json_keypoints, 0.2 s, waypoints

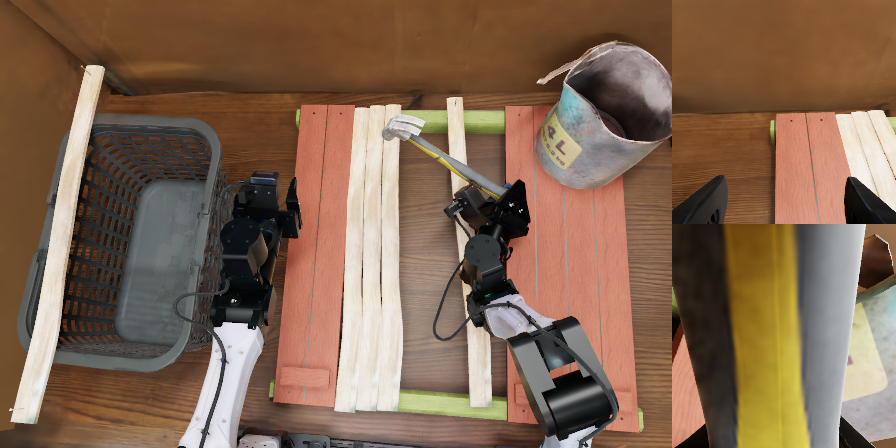R 491 -182 139, 91 -39 -10, -9 -44 89, 36. L 459 235 257, 94 -3 -35, -5 -100 -3, 57. Camera 156 7 1128, 26 13 -96, 4 -99 -13
{"right": {"points": [381.8, -135.1, 150.4, 494.1, -170.2, 113.7, 488.8, -194.7, 163.8]}, "left": {"points": [346.4, 238.7, 298.6, 457.1, 196.6, 255.9, 460.8, 272.9, 258.4]}}

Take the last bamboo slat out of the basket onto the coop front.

{"right": {"points": [359.6, -154.5, 165.5, 476.5, -177.9, 149.1, 475.1, -188.5, 165.9]}, "left": {"points": [335.7, 269.0, 348.0, 445.9, 225.9, 304.9, 450.9, 301.7, 308.9]}}
